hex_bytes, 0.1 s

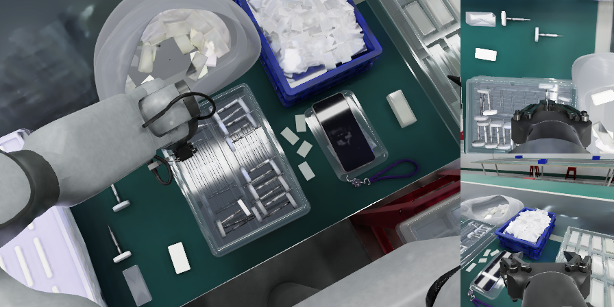R 428 928 371, -64 57 51, 62 0 78, 89. L -97 1047 228, 1 100 0, -49 0 87, 4. Camera 1144, 0 98 20, 100 0 0

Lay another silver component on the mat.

8008008008008008000008448207EA7EE80373DFFF
